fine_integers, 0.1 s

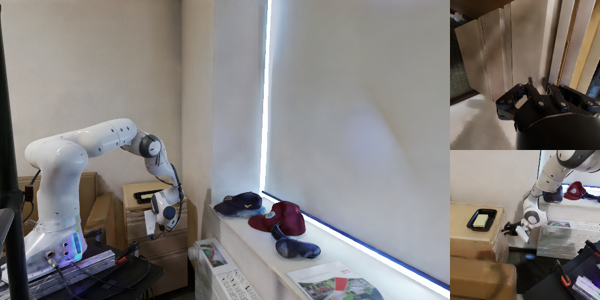R 647 182 -114, 51 70 -51, 29 42 86, 30. Camera -380 -806 543, 88 45 -13, 45 -89 2
64658,18201,-11412,7523,23697,13461,2952

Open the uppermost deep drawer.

65675,18890,-12326,7800,23611,13593,2985
